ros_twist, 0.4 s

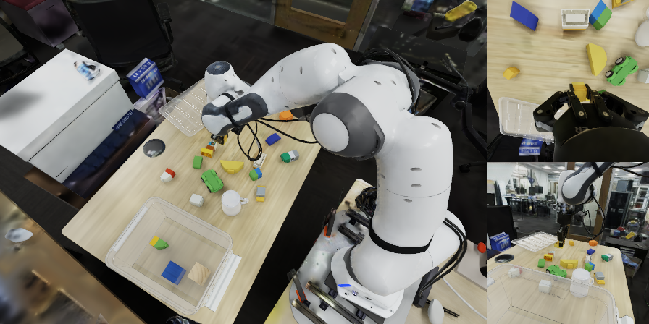R 632 -120 94, 1 2 -100, -21 98 1, 32. Camera 203 311 939, 31 -40 -86, -79 -61 0

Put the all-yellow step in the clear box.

twist: {linear: {x: -0.049, y: 0.212, z: 0.166}, angular: {x: 0.16, y: 0.09, z: -0.02}}
gripper: {position: 0.000}
